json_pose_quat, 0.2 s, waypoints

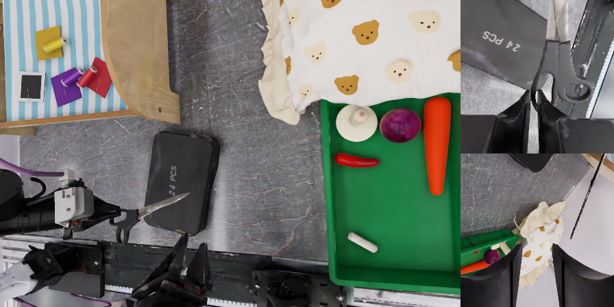R 139 -142 223, 63 24 -74, 53 55 64, 37. L 182 41 186, 2 -66 -75, -91 -32 26, 7. Camera 301 -349 675, -1 29 -96, 1 -96 -29
{"right": {"position": [0.139, -0.142, 0.223], "rotation": [0.254, 0.395, 0.844, 0.260], "gripper": 0.037}, "left": {"position": [0.182, 0.041, 0.186], "rotation": [0.292, 0.787, -0.506, 0.198], "gripper": 0.007}}

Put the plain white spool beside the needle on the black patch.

{"right": {"position": [0.142, -0.196, 0.215], "rotation": [0.229, 0.453, 0.839, 0.195]}, "left": {"position": [0.186, 0.035, 0.180], "rotation": [0.253, 0.830, -0.444, 0.224], "gripper": 0.000}}
